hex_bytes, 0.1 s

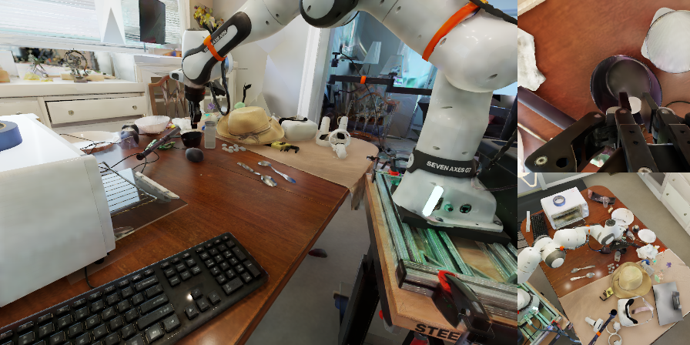R -242 264 997, -11 96 25, 41 28 -87, 17. Camera 356, 3 42 91, 100 -8 0

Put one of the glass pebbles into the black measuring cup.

7FE7FB8208037FF895FE9
